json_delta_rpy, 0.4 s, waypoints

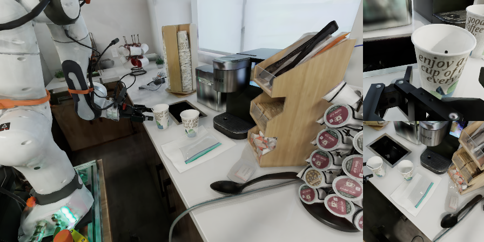R 403 251 82, 91 -28 -29, -30 -96 0, 88. Camera 225 -552 477, 33 81 -49, 90 -42 -9

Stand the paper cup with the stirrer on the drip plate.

{"arm": {"position": {"x": 26.8, "y": -0.8, "z": -29.1}, "rotation": {"roll": -0.1, "pitch": 0.9, "yaw": -0.9}}}
